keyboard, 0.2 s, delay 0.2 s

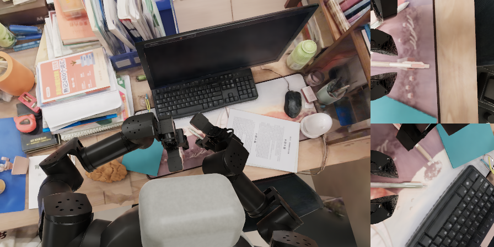R 66 1082 184, -29 93 24, 61 -2 79, 31. L -25 1082 128, 12 98 -15, -98 10 -18, 30. Camera 1118, 0 98 21, 100 0 0

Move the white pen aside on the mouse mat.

R> f7 x1 L> f6 x1
